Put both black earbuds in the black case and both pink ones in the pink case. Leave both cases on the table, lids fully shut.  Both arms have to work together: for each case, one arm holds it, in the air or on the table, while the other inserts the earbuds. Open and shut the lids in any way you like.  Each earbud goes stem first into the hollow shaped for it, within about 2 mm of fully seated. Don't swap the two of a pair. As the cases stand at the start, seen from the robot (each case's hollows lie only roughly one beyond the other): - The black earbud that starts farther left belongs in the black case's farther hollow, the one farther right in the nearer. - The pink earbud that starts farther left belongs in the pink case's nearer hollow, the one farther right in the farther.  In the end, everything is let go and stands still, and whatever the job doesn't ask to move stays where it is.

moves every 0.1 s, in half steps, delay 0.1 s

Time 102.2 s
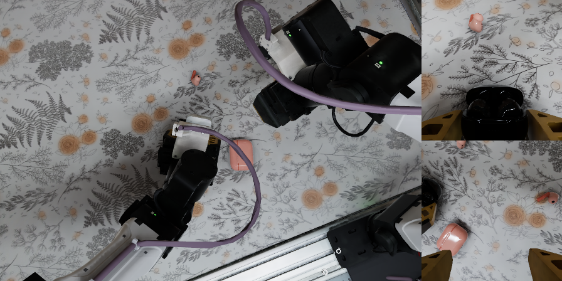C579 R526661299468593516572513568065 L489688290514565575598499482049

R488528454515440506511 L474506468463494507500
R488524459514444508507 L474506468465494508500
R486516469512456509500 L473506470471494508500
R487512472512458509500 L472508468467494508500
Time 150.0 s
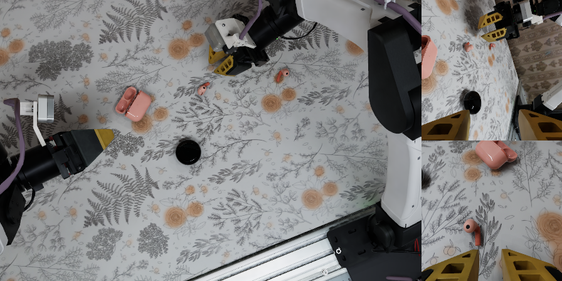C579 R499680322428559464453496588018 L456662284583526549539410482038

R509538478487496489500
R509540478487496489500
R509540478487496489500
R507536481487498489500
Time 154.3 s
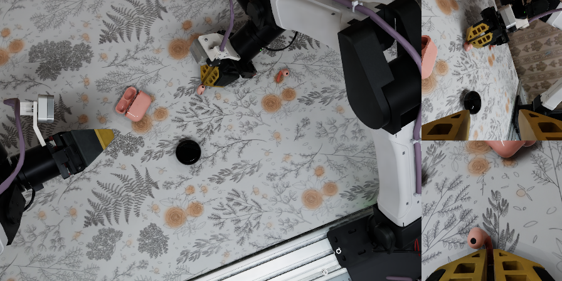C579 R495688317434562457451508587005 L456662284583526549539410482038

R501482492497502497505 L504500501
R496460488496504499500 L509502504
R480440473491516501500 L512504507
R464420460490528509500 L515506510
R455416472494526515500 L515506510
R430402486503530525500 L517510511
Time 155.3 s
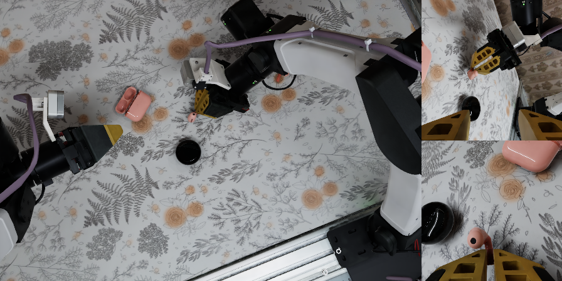C579 R491684301431562463474527593005 L459663286583526549539410481038

R407388496509534542500 L515510512
R409386503511532543500 L513510511
R416386512513528544500 L512506509
R425388516514524542500 L510506508
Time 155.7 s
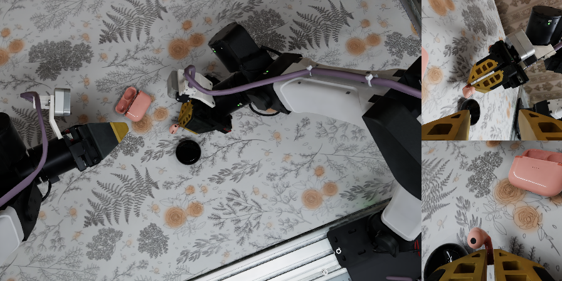C579 R482682294424560475492530595005 L461664288583526549539410481038

R431390516514520542500 L508506507
R438390515516514541500 L506506507
R446392513519510540500 L506506507
R447390514518512541500 L507506505
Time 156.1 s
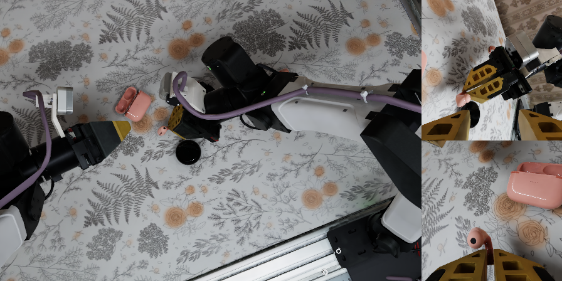C579 R479682292421558482502532595005 L462664288583526550539410481038

R448390512516516543500 L509506505
R447390509516518543500 L508506507
R446388511515518544500 L508508507
R449384516518512543500 L506506507
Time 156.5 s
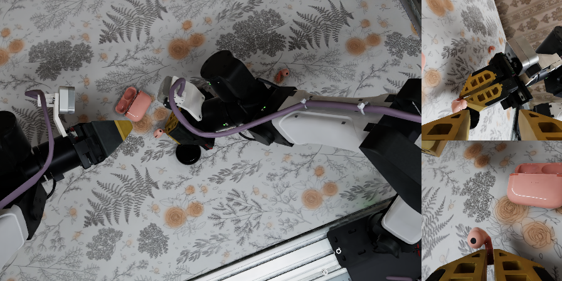C579 R477682291419557489511534594005 L463664288583526549539410481038

R453384521520506542500 L506504507
R457384522521500540500 L504502506
R461386517522496538500 L504502506
R463390513522494538500 L502502505
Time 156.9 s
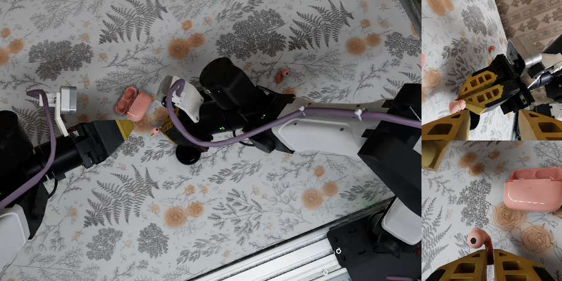C579 R476681292417556494517534592005 L463664289583526549539410482038

R461390513522492538500 L502504505
R463400512520492536500 L503502503
R469422507517492528500 L503500503
R477446504511492521500 L501498503
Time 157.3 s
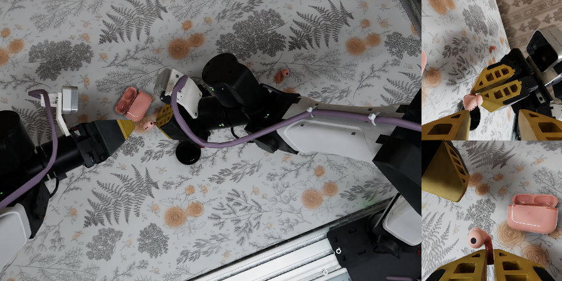C579 R474673293413549497514531594005 L463665289583526549539409483038

R481464504509494514500
R486474503506496511500
R490482505506498507500
R492488503
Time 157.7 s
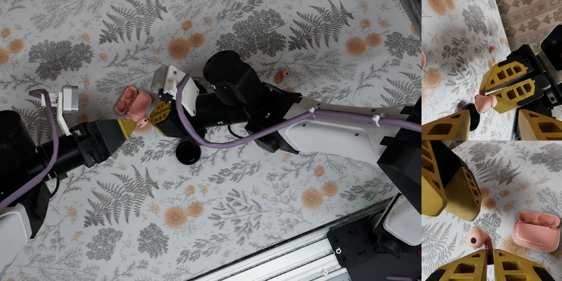C579 R472668293409542496509528595005 L464665289583526549539409483038

R497496503
hold
R502504501
R502504501
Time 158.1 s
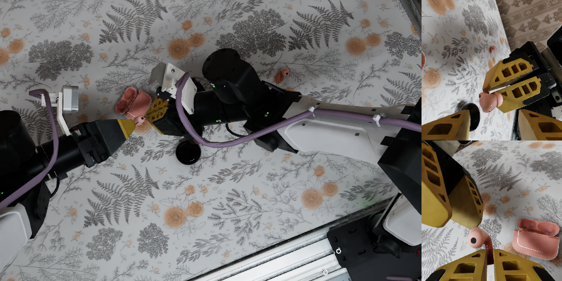C579 R471667293409541496509527596005 L464665289583526549539409483038

R502504501
R502504501
R502504501
R502504501
R502504501
R502504501
R502504501 L507502505490494503495
R503504499 L512506509483488506495
R502504501 L516506508478486507500
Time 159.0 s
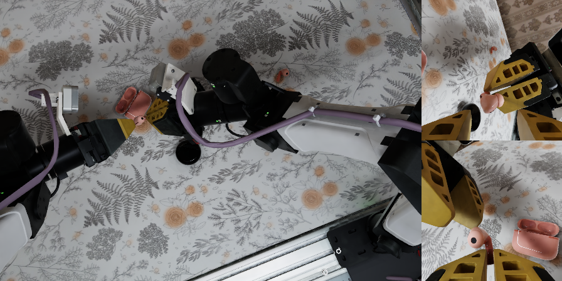C579 R471667293409541496509527596005 L464665289582527550540410484035

R502504501 L517506507479486505500
R502504501 L512502507481486505500
R502504501 L510498506483486504500
R500504500 L512496509483488504500
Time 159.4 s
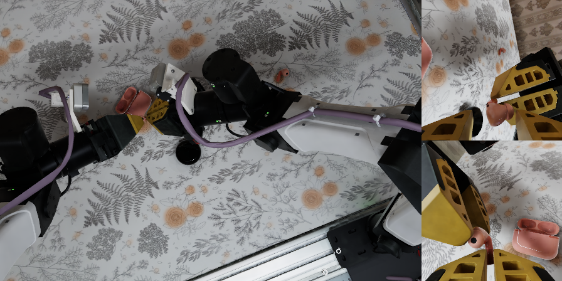C579 R471668293409542496509527596005 L467668291578535552543410495033

L507490505489490502500
L504488501493494502500
L501488496
L502486494
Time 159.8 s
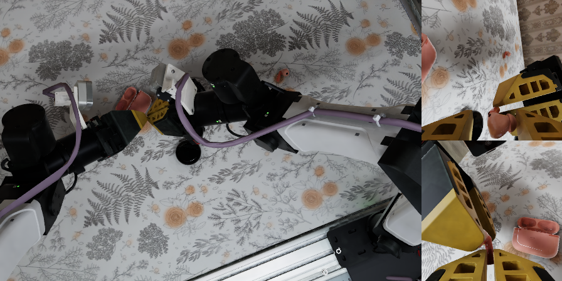C579 R471668293409542496509528596005 L467669292576537553544410500033

L504486495
L502486494
L504486495
L503486497
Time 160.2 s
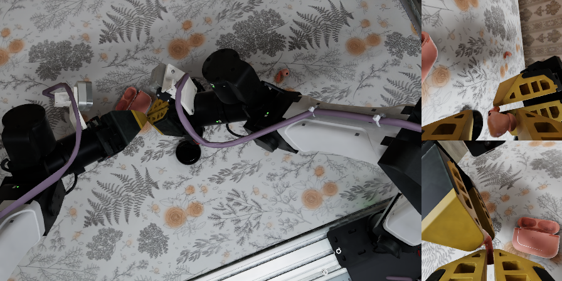C579 R471668293409542496509528596005 L468669292575538553544410502033

L502490501
L499494502
hold
hold
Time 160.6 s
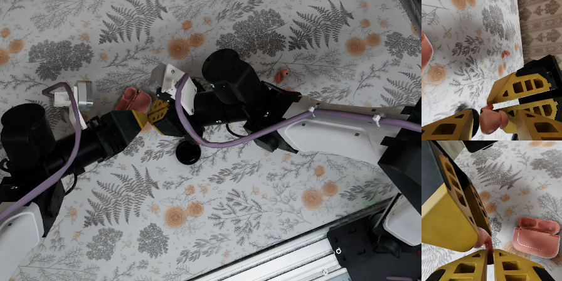C579 R471668293409542496509528596005 L468668291576539553544410502033

hold
L499498502503500499495
L499498502503500499495
L499498502502500501490
L500498500502500501490
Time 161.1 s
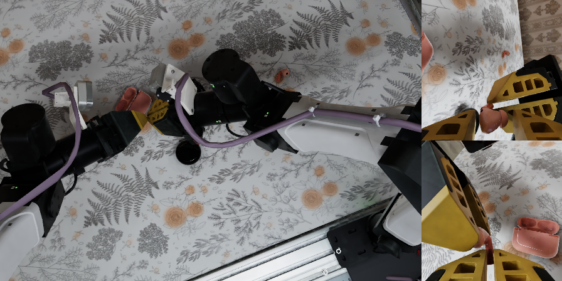C579 R471668293409542496509527596005 L468668291576539553544410502027

L499498502502500501490
L500498500503500499490
L500498500503500499490
L500498500503500499495
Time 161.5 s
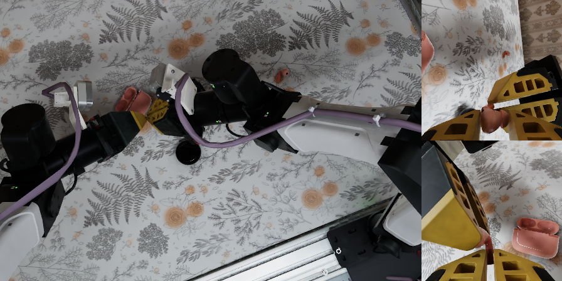C579 R471668293409542497509527596005 L468668291575539553544410503020

L500498500503500499495
L500498500503500499495
L500498500503500499505
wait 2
R501500498498500499514
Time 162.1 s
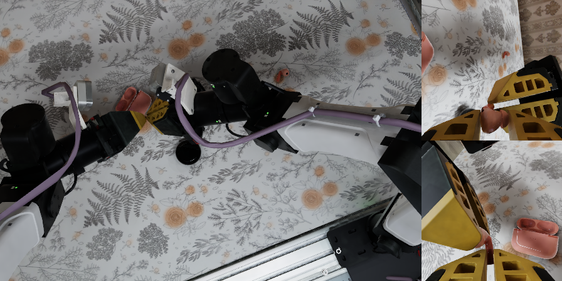C579 R471668293409542497509527596005 L468668292575538554544410502020

R501502498498500499510
R501502498498500499506
L500506494
L501508492494502500500
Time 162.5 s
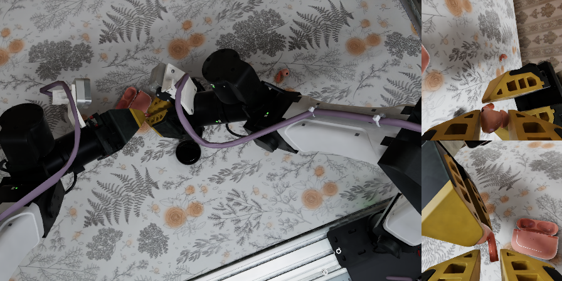C579 R471668293409542497509527596015 L468666293575537555544410499020

L501510492494502500500
L503508493494502500500
L503508493494502500500
L501508492494502500500
R515498499 L500508494
R530496499 L501504496
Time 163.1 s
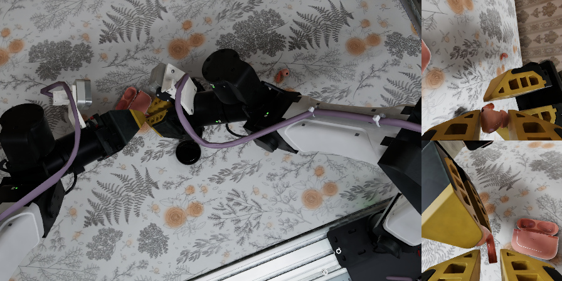C579 R471668293409542497509527596015 L468667292575537554544410501020

R538498502501506492500 L481494499
R543502504506512485500 L461486502
R530512512509520476518 L440468507501500509500
R517530522512526468518 L424448513504502517500
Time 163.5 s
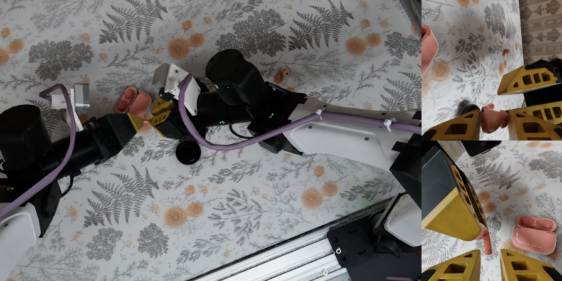C579 R473666294410544501513525596023 L464668290575540552544410506020

R514538520510522469510 L446448513506504517500
R498540523512522468535 L451450505502506527500
R485542533516526465535 L451462494493508536500
R477556538517530462533 L438456495489506545500
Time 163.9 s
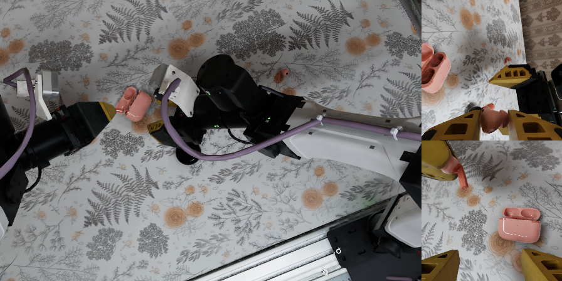C579 R473669295416553510524520595058 L456659293572544553551414502020

R478574539516534455515 L423448498490502554500
R492582538513534456508 L423454489488502558500
R501578535512534458500 L426460482484502558500
R513558528508526469500 L426464480481502559500
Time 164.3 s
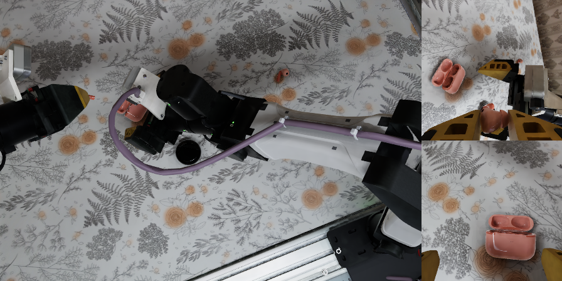C579 R465675298427564524537507593082 L447647295562559552568427501020

R519540522504520478500 L428466481479502559500
R521526517501514486500 L429474483479500560500
R518522514502510490500 L433492485474500556500
R513520510502508490500 L446516485474498546500
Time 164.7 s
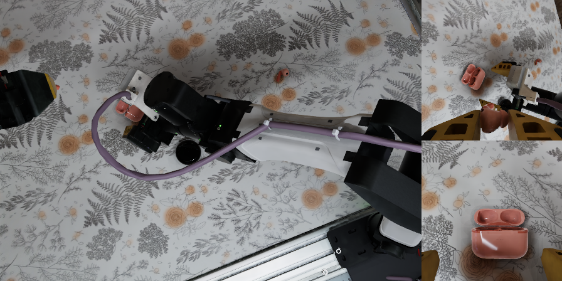C579 R466679300434568531544502590082 L437633295543574551586449500020

R514518508499506491500 L454522486473498541500
R511518504499504491500 L458522488476498540500
R507514503498502493500 L461510496480500540500
R506508502 L468512498485500533500
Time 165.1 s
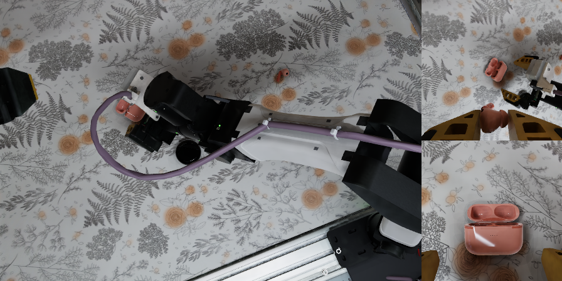C579 R467680301436570532545500589082 L433631293532583547593462504020

L470514499486500531500
L472518500484500530500
L473514504485500533500
L473510504487500534500
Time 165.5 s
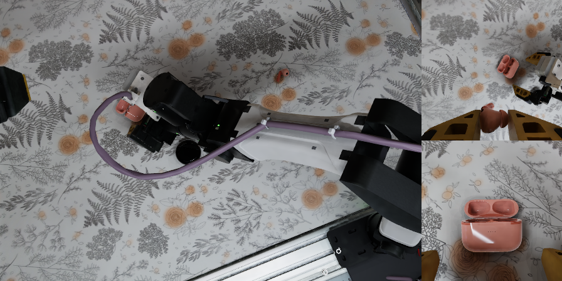C579 R467681301438571532546500589082 L430629292521587544597475504020

L471512504485500544500
L469514503484500552500
L473518504485500544500
L473522504486498531500
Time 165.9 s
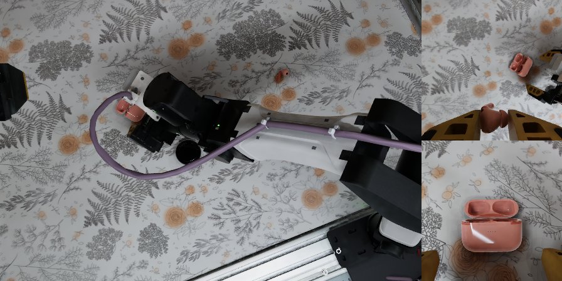C579 R467681301438571532546500589082 L430627292510590542599488503020

L470522505488496521500
L474520507490496515500
L477520508493496512500
L479518509493496512500
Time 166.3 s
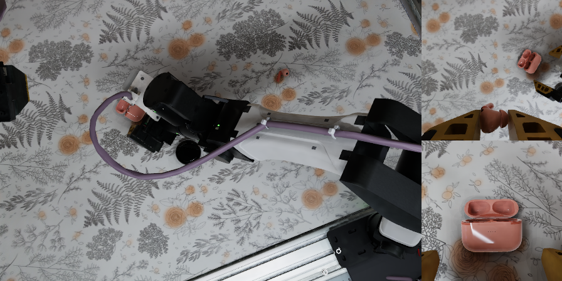C579 R467681301438571532546500589082 L429628292504592539600495503020

L482516508494498510500
L487510506495498507500
L493504502
hold
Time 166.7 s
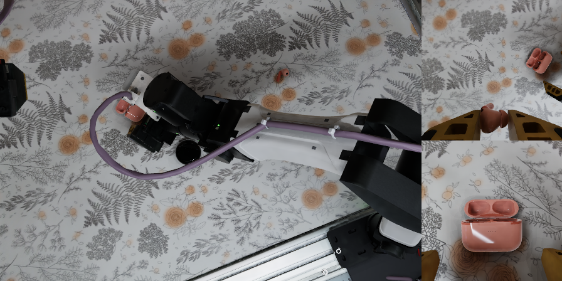C579 R467681301438571532546500589082 L426630293499593536600499504020

hold
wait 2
R489506506
R483514511
R477520515500502500500
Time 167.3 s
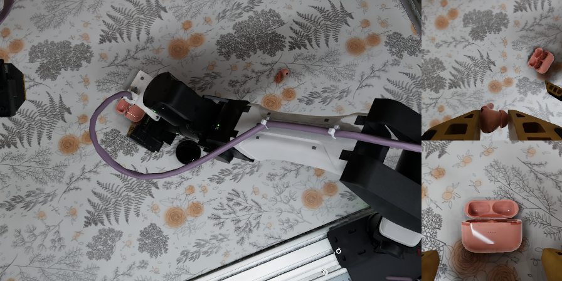C579 R466681302437571533546500589082 L426630293499593536600500504020

R480526512
R486524509499500497495
R486518509500500500495
R484516509500500500493
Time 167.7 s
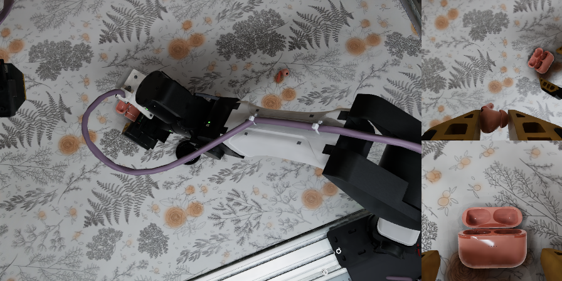C579 R464683303438572532546500589079 L426630293499593536600500504020

R486520509
R486522508
R489518506
R492514505
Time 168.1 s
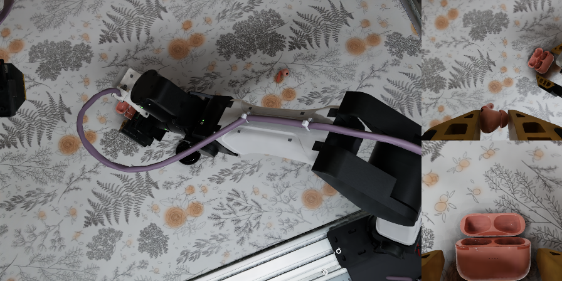C579 R462685304438572532546500589074 L426630293499593536600500504020

R494508504
R494508504
R494508504
R496508505
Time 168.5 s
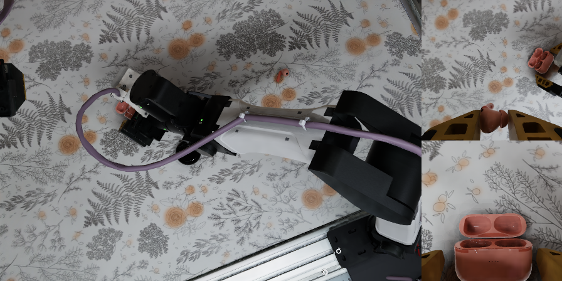C579 R462686304439572532546500589074 L426630293499593536600500504020

R497506503
R497502503
R497498503
hold
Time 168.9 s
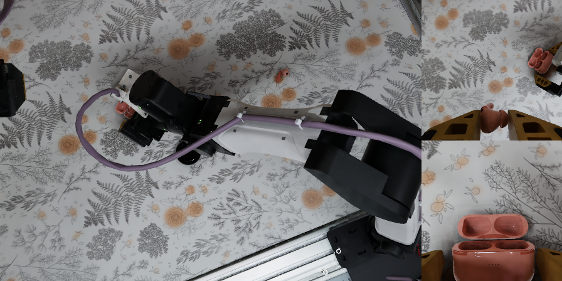C579 R462687304438572532546500589074 L426630293499593536600500504020

hold
hold
hold
R502500501500500500495
R502500501500500500495
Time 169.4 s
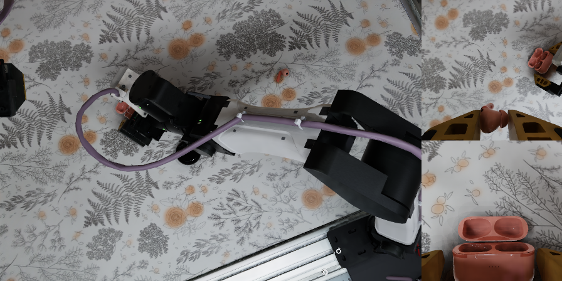C579 R461686304438572532546500589072 L426630293499593536600500504020

R502500501500500500490
R502500501500500500490
R500500500500500500490
R500500500500500500490
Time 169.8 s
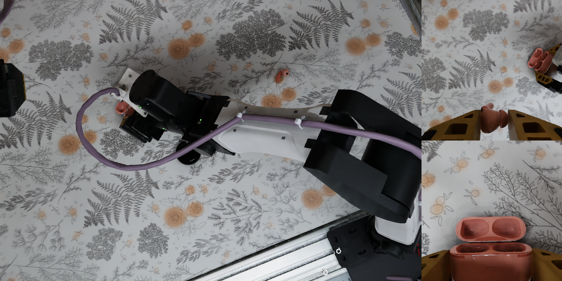C579 R461686304438571532546500589061 L426630293499593536600500504020

R501500498500500500490
R501502498500500500495
R501502498500500500495
R497480497500500500495 L499500502
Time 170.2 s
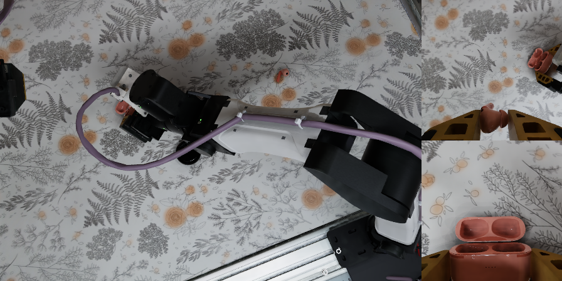C579 R461686304438571532546500589060 L426630293499593536600500504020

R493460497500500500505 L499500504
R481438495508502507500 L498502506
R472420494516506515500 L497506507
R467410491525510525500 L497512507
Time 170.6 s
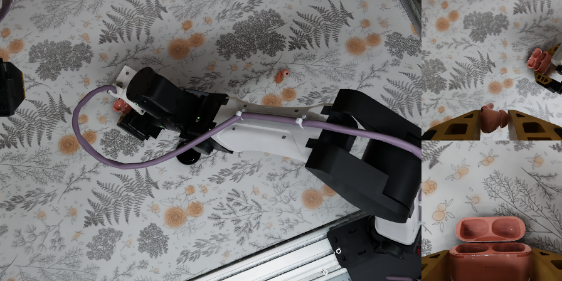C579 R460685305438571533546499589060 L426629293499593537600500504020

R454392486532510534500 L498514510
R445380487536514544500 L498518512
R447380492539516548500 L498522512
R451386494539518548500 L499524514
